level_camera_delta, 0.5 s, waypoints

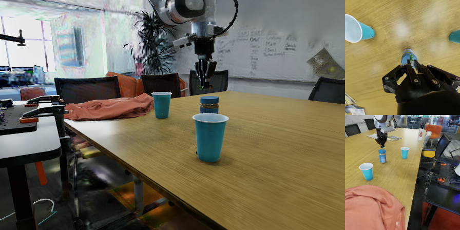R 122 87 857, 5 100 -3, -34 5 94, 19. Camera 267, 0 23 97, 100 0 0

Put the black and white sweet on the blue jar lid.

R514508502503498505481
